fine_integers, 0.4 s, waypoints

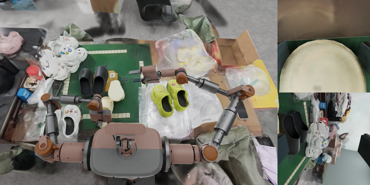R 448 -15 1062, 8 95 -31, 0 31 95, 78. L 242 209 719, -31 2 -95, 5 100 0, 77. Camera -141 -40 1900, 49 -1 -87, 1 -100 2
44819,-1539,106245,681,24889,18028,7794,24164,20884,71946,-680,-28279,-124,7733

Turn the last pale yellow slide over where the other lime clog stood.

44774,-1523,106257,681,24878,18029,7800,24364,20886,71946,-752,-28182,-72,5729
